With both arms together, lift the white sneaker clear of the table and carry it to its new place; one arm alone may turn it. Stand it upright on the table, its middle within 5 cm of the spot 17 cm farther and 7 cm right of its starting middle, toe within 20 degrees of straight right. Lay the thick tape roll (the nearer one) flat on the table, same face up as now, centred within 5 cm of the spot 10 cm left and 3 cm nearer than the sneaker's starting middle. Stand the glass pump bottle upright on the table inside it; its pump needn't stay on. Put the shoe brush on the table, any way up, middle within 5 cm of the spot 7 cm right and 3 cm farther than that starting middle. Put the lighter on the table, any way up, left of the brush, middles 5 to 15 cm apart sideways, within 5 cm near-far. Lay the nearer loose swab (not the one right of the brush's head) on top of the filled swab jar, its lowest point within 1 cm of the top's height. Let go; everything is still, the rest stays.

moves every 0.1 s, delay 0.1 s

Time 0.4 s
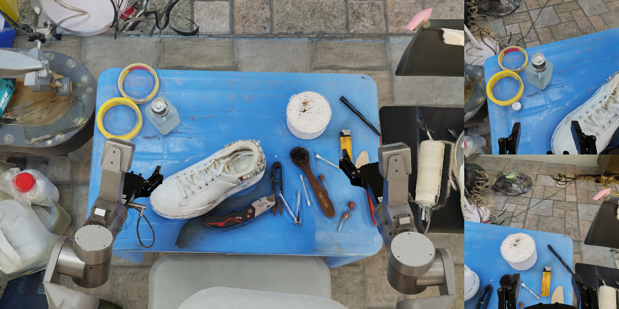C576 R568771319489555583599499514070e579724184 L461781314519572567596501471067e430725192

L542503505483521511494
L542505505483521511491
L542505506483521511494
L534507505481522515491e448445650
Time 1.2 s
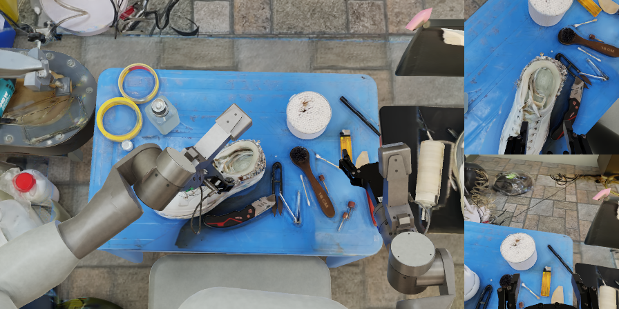C576 R568771319489555583599499514070e579724184 L501785309532593516567490426047e417718254

L504515521476529534495e597381629
L493508531484522530495e596398591
L487500540493515524500e584421554
L488495537501506513500e547458521
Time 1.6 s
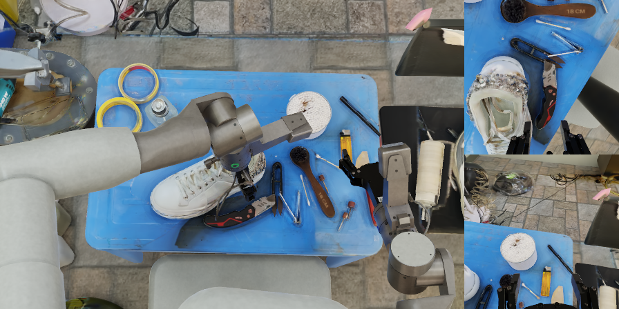C576 R568771319489555583599499514070e579724184 L510791306507598481544480412040e438692289

L494498517503501504500
L497501503
hold
hold
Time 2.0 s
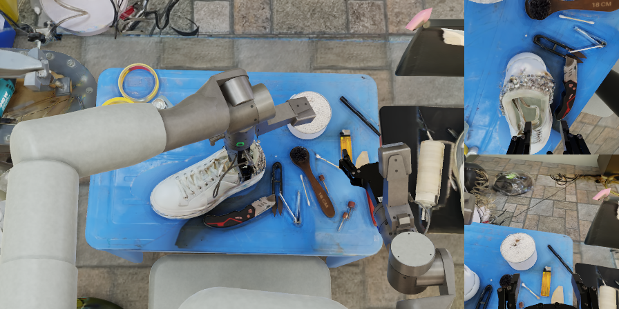C576 R568771319489555583599499514070e579724184 L507790314499598483542485411039e448683294

hold
L501506497
L500513496
L498525494e512506499
L497534493e515510497
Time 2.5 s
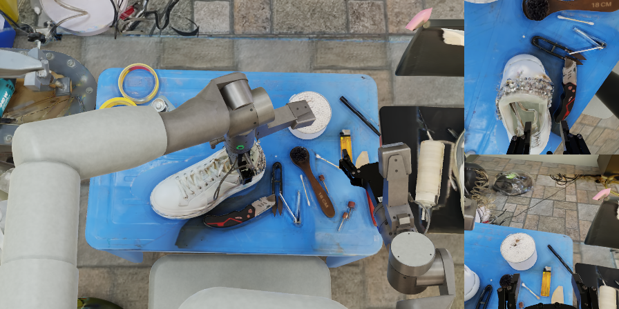C576 R568771319489555583599499514070e579724184 L508794312500598482542484411039e449685293

L495534493
L496531494
L499523495
L499517496
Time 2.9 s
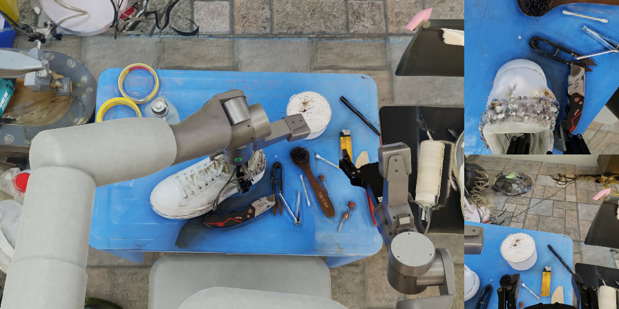C576 R568771319489555583599499514070e579724184 L507806310499598482542484411039e453689292

L500509498500500501461
L499504500500500501461
L500500501500500500475
L499500501500500500488
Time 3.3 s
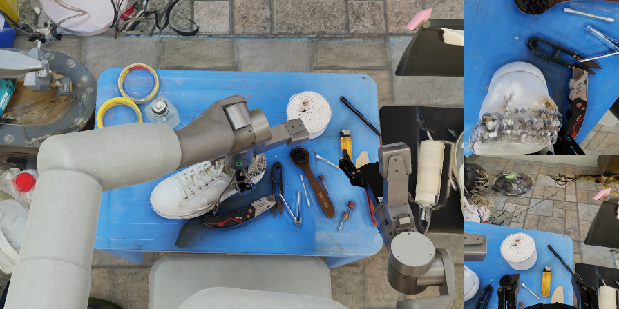C576 R568771319489555583599499514070e579724184 L507809309499598482543484411013e454692291

L499500500500500500488
L500500500500500500488
L499491502
L498483503
L500472504493500497490
L501466503486500494490
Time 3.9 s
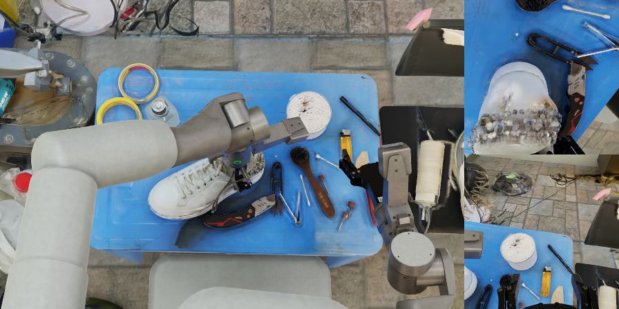C576 R568771319489555583599499514070e579724184 L507804307501597476542478412012e453688292

L498473508489499495490
L497482510492499496490
L499492504496500498490
L499497505
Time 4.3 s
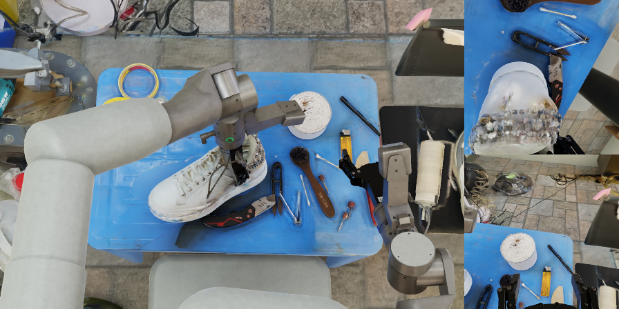C576 R568771319489555583599499514070e579724184 L507796309507593464541464416012e453683294

L500499502
hold
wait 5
L501499502499496500490
L501499504499492500490
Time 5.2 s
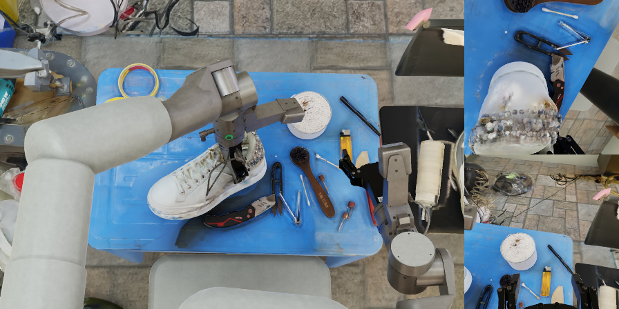C576 R568771319489555583599499514070e579724184 L507796309507593464541464416012e453683294

L500500509500485500490
L498501512500479500490
L496501513499475499490
L496500512499473499490
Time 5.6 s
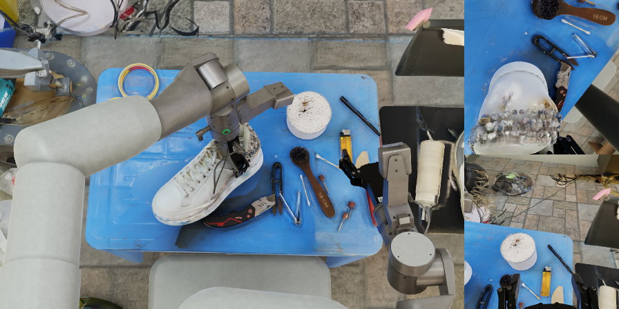C576 R568771319489555583599499514070e579724184 L506795313515593466560465428012e448685293

L494500511499473500490e477505496
L495500509499473500490e480500497
L490501512500474501490
L488501513500474501490
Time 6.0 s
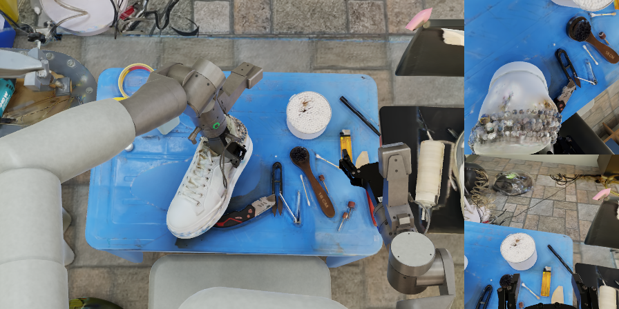C576 R568771319489555583599499514070e579724184 L505795318526593474583464457012e439688291

L490501510499474501490
L490501508499474501490
L488501507499474501490e470528478
L488501506499473500490e470543468
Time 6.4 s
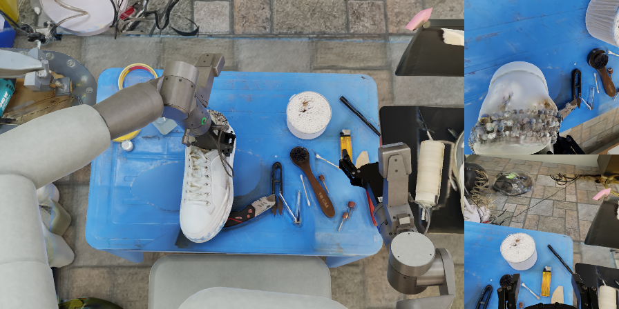C576 R568771319489555583599499514070e579724184 L500796323531594485594467491012e430690288

L491501504498472498490
L491501503498472499490
L489501503498473500490e488529472
L489502502498473500490
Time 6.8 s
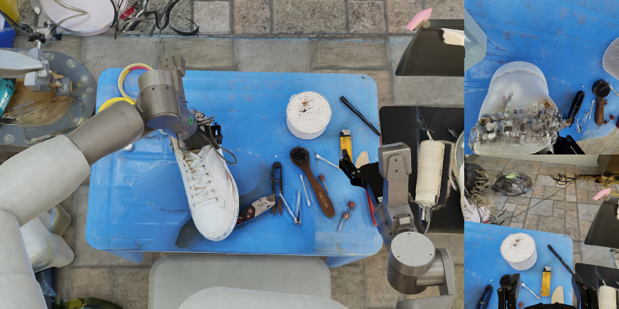C576 R568771319489555583599499514070e579724184 L494796326534594497591468528012e421704277

L488502501497473501490
L487502500497474502490
L488502501497473502490e499521477
L487502500497473502490e502522477
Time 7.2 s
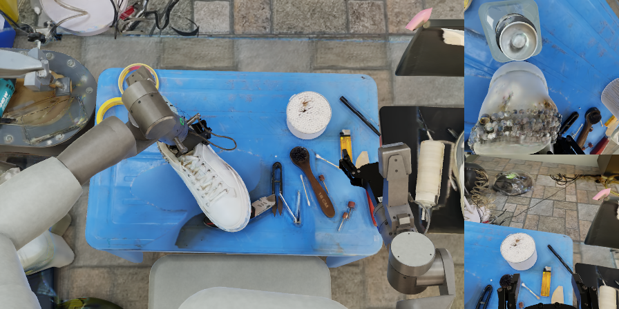C576 R568771319489555583599499514070e579724184 L488797328530595506575473561012e418711269

L489503499497473501490
L489503498496474502490
L488502498496474503490e509518482
L490501497497474502490e513521480
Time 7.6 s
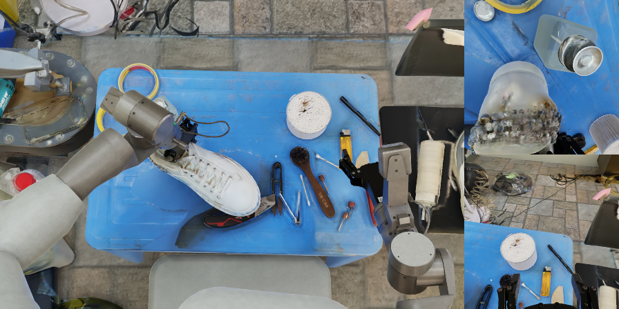C576 R568771319489555583599499514070e579724184 L482798328522597512547479586012e419717262

L494503494497474501490
L492505494496475502490
L495511496497482501490
L497518498499488501490e514512490
